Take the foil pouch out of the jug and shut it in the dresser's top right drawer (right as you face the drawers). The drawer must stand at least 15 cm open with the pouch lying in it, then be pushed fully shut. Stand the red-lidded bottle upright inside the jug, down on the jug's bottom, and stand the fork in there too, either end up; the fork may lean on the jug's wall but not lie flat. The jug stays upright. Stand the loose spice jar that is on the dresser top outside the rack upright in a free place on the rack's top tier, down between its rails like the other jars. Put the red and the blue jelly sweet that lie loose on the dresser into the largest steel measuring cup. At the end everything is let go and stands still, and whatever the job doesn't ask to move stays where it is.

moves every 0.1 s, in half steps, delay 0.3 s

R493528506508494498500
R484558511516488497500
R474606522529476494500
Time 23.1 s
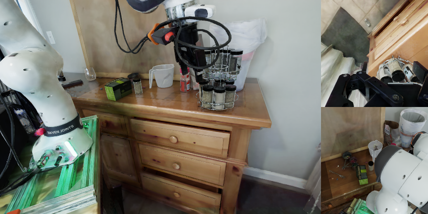C528 R526544377516598509465497593087e405437365

R465644530539468492500
R463656530539466492482
R473628520529474492482
R477622517525474491486
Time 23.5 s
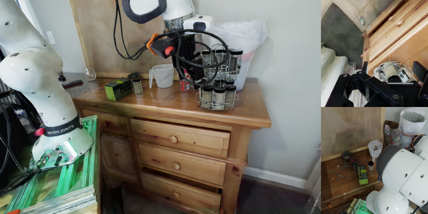C528 R523552380515597520458488590087e408437365

R489590515518480490500
R486604519525476491500
R491584514519480492500
R486612519527472490500
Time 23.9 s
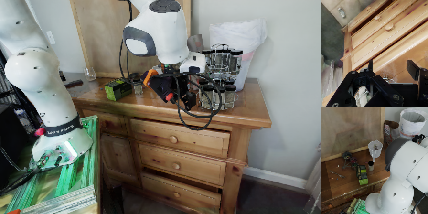C528 R517574384513590541445472579070e421439368

R482636524535466491500
R477664529543462489500
R478682521543462489500
R480692521543462489500
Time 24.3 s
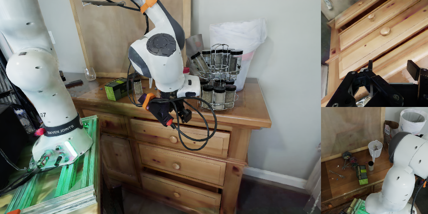C528 R511588388510583555435464567070e436444374

R488666521537468490500
R496636521531474492500
R510584516521484494500
R521540512513492493500
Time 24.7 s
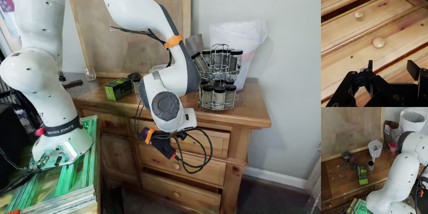C528 R504612391501569572423454544070e458459378

R528508508507498493500
R528492508505500493500
R522486508505502493500
R516488507505502495500
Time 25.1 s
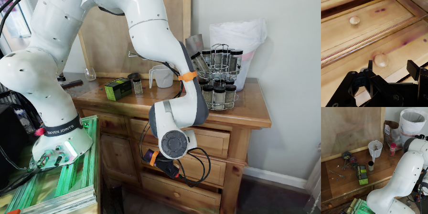C528 R502625393495564577420451535070e471472378

R509490504503502495500
R507492503
R502494502
R502494502
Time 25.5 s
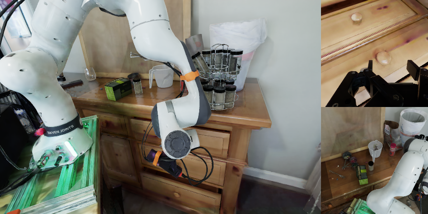C528 R505624393496563577419452535070e471473378

R500494500
R498496500
R496498501
R496498501
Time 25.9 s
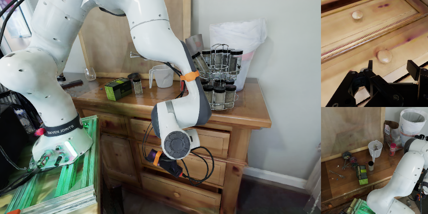C528 R506623393498562578419453535070e471473377

R494500501
R494500499
R496500499
hold
hold
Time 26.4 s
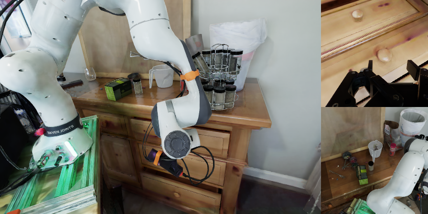C528 R506623394498562578419453535070e471472377

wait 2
R504512518
R505524536
R509538555
R509552565
R506560560
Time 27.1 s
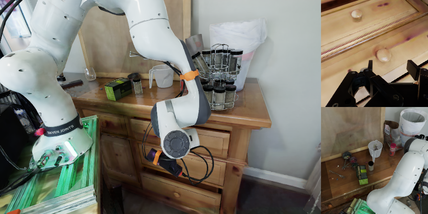C528 R506623395498562579419453535070e471472378

R507566552
R506566542
R508564537
R507554523
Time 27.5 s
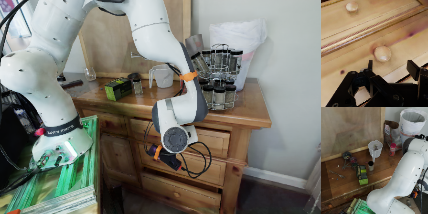C528 R506625404499561579419453535070e472474379

R506544511
R507536503
R508532498
R508530498496498501460
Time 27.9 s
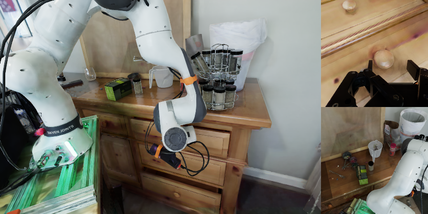C528 R506630410498561579419452535070e474477382

R504526501496498501460
R502522502498498500460
R500514500498498500460
R500504498500498500460
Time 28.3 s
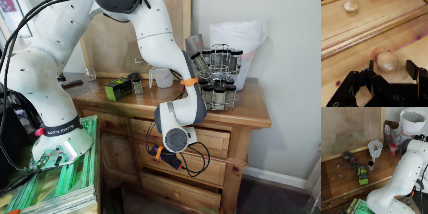C528 R507632409498562579419453535056e474479382

R497496496500498500460
R497496496500498500460
R497496496500498500460
R497496496
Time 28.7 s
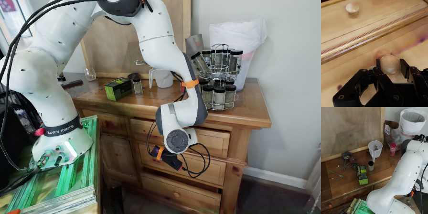C528 R507634410498562578419453535042e475480383

R497496496
R497496496
R497496496
R486496470
R474496442
R458496406
R443496373
R435496352
R431496345
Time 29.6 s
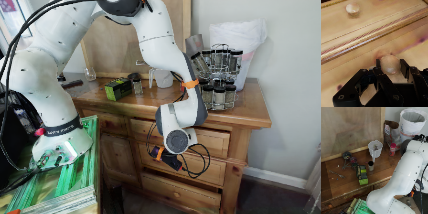C528 R506634407498562578419453535042e475480382

R432496347
R433496352
R436496358
R437496362
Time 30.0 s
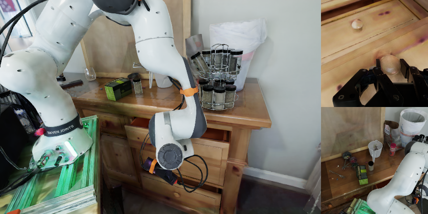C528 R498634389497563578419453535042e476481375

R444496379
R452496396
R465496430
R477496460
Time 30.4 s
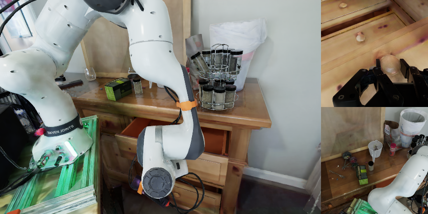C528 R490634370497563578419453535042e477482366

R488496480
R492496489
R492496489502500500517
R492496489502500500517
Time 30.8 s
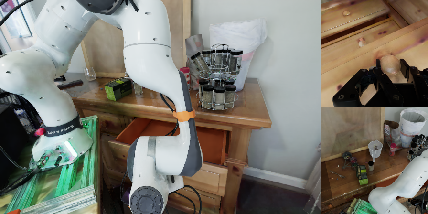C528 R487634362498563578419453535042e477483361

R492496491502500500517
R493496495502500502510
R497494505
R502494510
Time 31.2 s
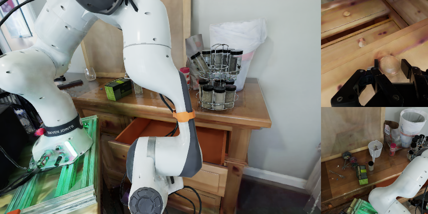C528 R486634361497563577419454535058e477483360

R505494513
R505494513
R502494512
R502496508
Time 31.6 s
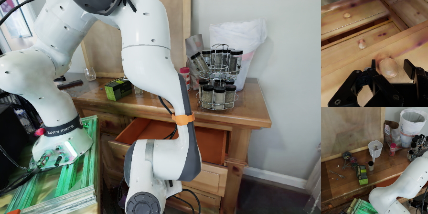C528 R485634360497563578419454535059e477483359

R501496504
R500496502
R500496500
R500496500
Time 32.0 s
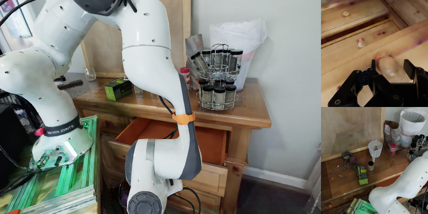C528 R486634361497562578419453534059e477483359

R500496500
R500496500
R500496500
hold
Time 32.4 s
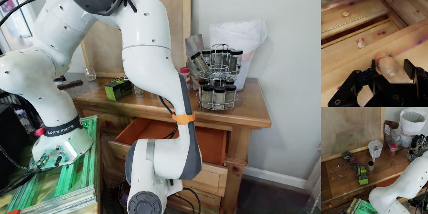C528 R486634361497562578419453535059e477483359

hold
hold
hold
hold
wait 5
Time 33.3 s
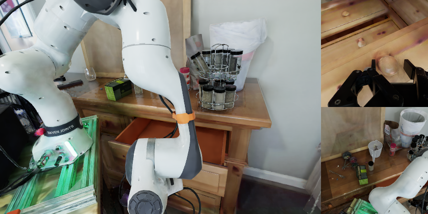C528 R486633361497562578419452535059e477483359

hold
R502484479
R502466459
R504440452498500498500
R510418457495502497500
R512384489489502494500
